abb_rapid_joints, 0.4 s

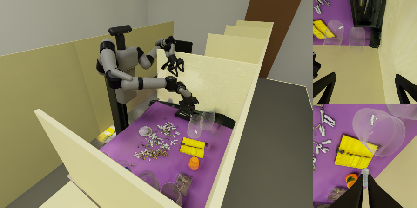R joints -62 30 -58 -89 -27 8 -71, 559 -54 206, 26 8 -96, 75 61 26, 7. L joints 46 105 106 -139 8 -43 -80, 360 172 343, 57 3 -82, -2 100 3, 89. Camera 785 -761 769, -46 69 -56, 83 56 0
T_ROB_R: MoveAbsJ [-61.9,30.4,-58.2,-88.8,-27.3,8.2,-70.9], vmax, fine, tool0;
T_ROB_R: g_MoveTo 7.0;
T_ROB_L: MoveAbsJ [45.9,105.4,106.5,-138.6,8.1,-42.9,-80.0], vmax, fine, tool0;
T_ROB_L: g_MoveTo 88.7;

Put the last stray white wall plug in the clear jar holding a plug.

T_ROB_R: MoveAbsJ [-60.7,18.3,-58.5,-81.9,-31.7,16.0,-71.2], vmax, fine, tool0;
T_ROB_R: g_MoveTo 0.0;
